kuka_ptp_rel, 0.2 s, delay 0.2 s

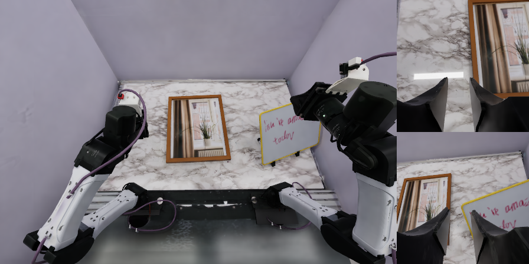R joints 16 56 101 -60 12 13, 226 -265 456, 96 8 -26, 3 -98 -17, 31. L joints -28 48 69 -52 -24 -15, 236 252 307, 88 1 -48, 1 -100 0, 31. Camera -112 42 853, 49 -1 -87, -1 -100 0

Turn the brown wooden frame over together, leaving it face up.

END
